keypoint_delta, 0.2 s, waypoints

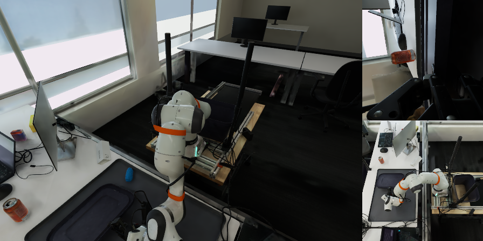R -309 875 427, -86 31 40, 26 95 -17, 20. Camera 951, 0 58 82, 100 0 0

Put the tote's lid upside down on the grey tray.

R501513507505515496494477504
